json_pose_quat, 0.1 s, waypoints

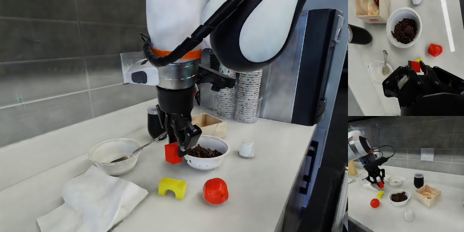R 384 128 115, 18 -20 -96, -94 24 -23, 31. Camera 89 454 339, 64 -70 -32, -74 -67 -4
{"arm": {"position": [0.384, 0.128, 0.115], "rotation": [0.012, -0.601, 0.788, -0.135], "gripper": 0.031}}

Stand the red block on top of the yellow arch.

{"arm": {"position": [0.377, 0.145, 0.091], "rotation": [0.010, -0.586, 0.799, -0.132], "gripper": 0.000}}
